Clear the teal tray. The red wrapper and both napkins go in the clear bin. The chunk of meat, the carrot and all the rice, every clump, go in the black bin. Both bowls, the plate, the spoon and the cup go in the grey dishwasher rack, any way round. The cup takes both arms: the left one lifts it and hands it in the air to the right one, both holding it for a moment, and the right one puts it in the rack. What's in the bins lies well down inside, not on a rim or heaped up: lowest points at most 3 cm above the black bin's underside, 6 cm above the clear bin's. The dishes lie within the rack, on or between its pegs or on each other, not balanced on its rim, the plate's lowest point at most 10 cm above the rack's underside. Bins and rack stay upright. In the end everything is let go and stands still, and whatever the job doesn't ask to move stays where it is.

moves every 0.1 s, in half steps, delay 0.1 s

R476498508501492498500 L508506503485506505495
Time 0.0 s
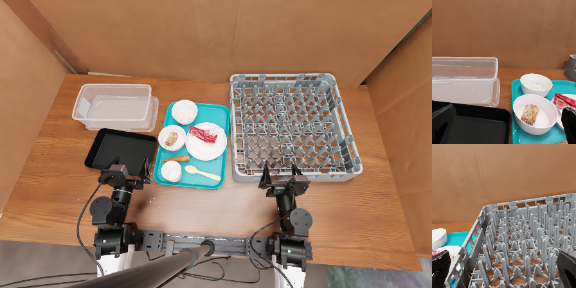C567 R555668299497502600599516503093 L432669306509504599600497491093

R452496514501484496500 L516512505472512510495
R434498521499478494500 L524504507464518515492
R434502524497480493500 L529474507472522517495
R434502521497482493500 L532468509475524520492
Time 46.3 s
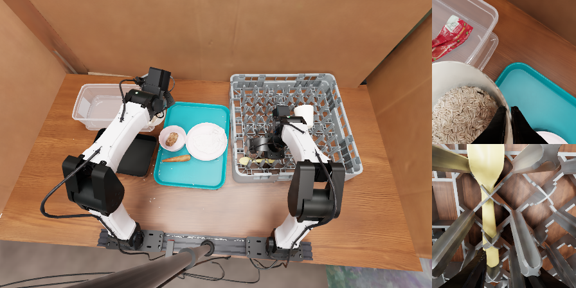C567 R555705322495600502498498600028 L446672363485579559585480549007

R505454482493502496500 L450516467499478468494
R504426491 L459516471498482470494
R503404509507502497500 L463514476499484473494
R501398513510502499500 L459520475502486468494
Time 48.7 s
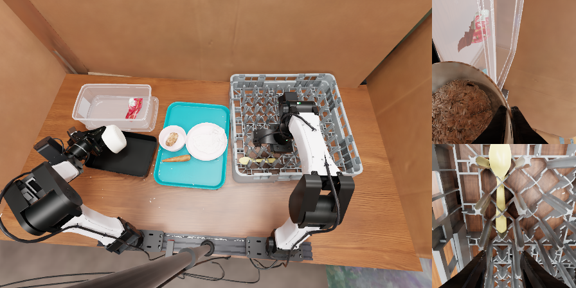C567 R556686320497600499499501600028 L394684343546519587490404526007

L509520479498514460494
L500522478498512460494
L499530476493512457494
L501534477489512455494
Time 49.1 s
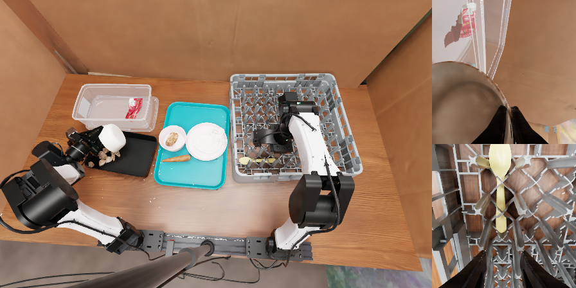C567 R556686320497600499499501600028 L392682342549508587483403518007

L504534479486512460494
L509538482481510463494
L511534483483510475494
L509530487488508482494
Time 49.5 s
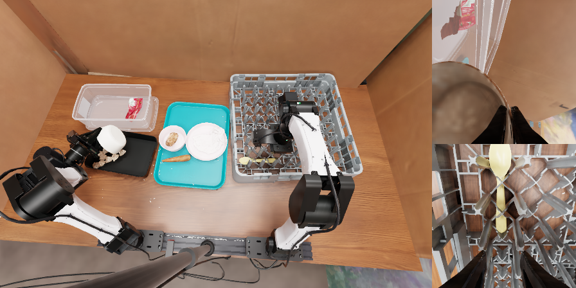C567 R556686320497600499499501600028 L392682341551504586473406520007

L508530488490508486494
L508528488492508487494
L507524490492506490494
L504516493496504492494
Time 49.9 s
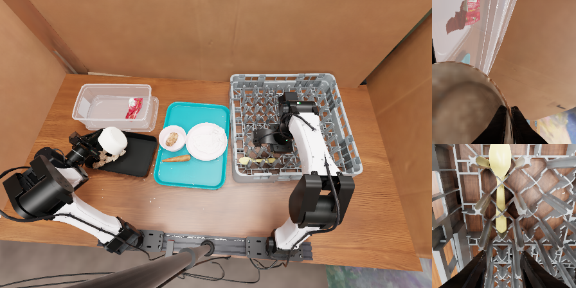C567 R556686320497600499499501600028 L392685340553504585469408524007

L502508497
L501504498
hold
hold
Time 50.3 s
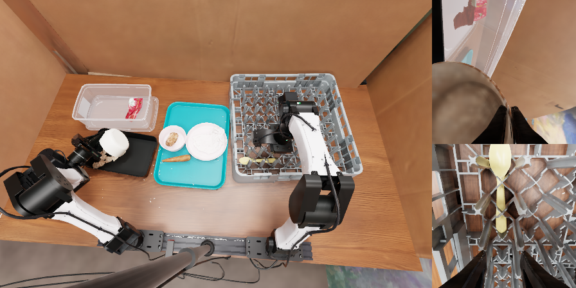C567 R556686320497600499499501600028 L393686339554504584467409526007

hold
hold
hold
hold
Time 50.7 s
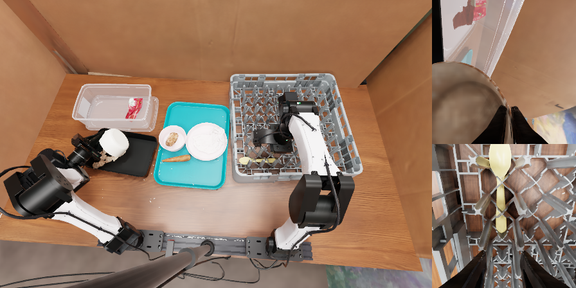C567 R556686320497600499499501600028 L393686339554504584468409525007

R523496498500504500500 L521492497504504508494
R544490498500508500500 L543482493509510515494
R569484497502512501500 L567468489515514524494
R588482498502516501500 L580446491523518537494
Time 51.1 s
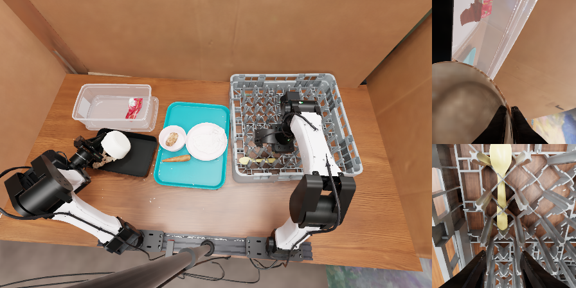C567 R560684320497600499503501600028 L396687337555505583468409527007

R584484496502514501500 L585440494528520540494
R582486496499512502500 L584442493532520543494
R580490495499512502500 L585448491530520541494
R579496497498510503500 L582452492528518540494
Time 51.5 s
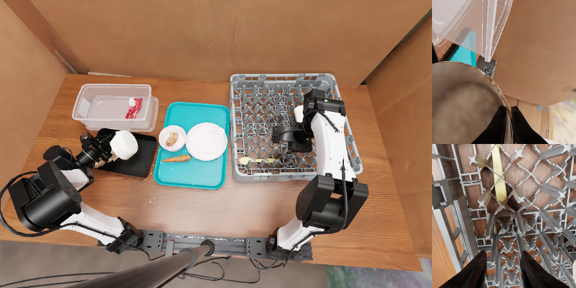C567 R574679319498600502513498599028 L410681335563507577483404523007

R580502495495512504500 L582450492532518543494
R583504495495512504500 L583450490533516544494
R579504497495512504500 L579456490531516540494
R580502495495512504500 L580458491531516540494
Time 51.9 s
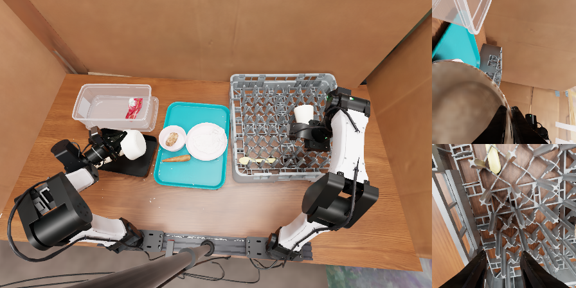C567 R587676318498600502521498598028 L423675333570510571500401514007

R582504496495512504500 L583462490531516540494
R564508497495508504500 L568468492527514535494
R540514498497504505500 L569472490527514535494
R516518498 L576474490528516538494
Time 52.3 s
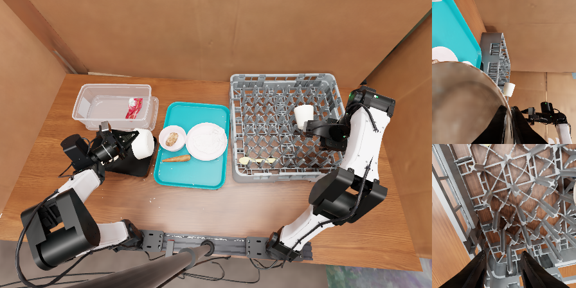C567 R597673318499600502527499596028 L434672331574514566514401505007

R508520498 L568474492528514533494
R508520498 L568472492532514535494
R508520498 L573478491529514536494
R508520498495500504500 L566482491525514531494
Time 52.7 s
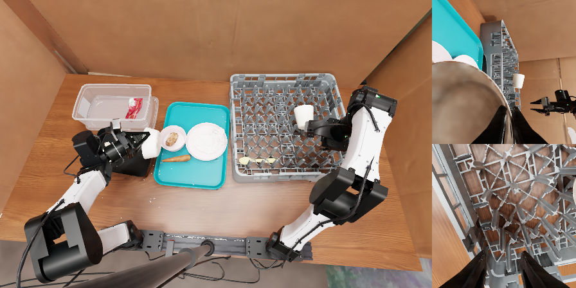C567 R597674318498600502526499596028 L446670328578519560528404495007

R507518497 L568482492528514533494
R504510498 L573484491529514536494
R501504498 L565480492528512530494
L564476494531512533494
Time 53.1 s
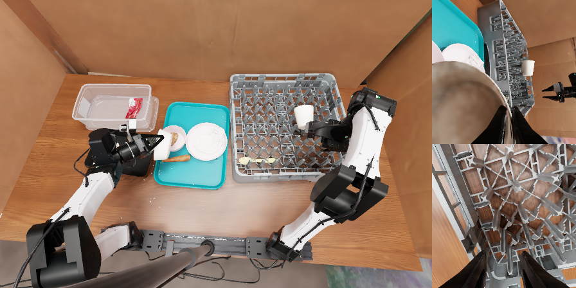C567 R598676318497600500527501596028 L458671326580526554539409485007

L570480496531514533494
L563476496529512529494
L564470501532512531494
L571466501536514533494
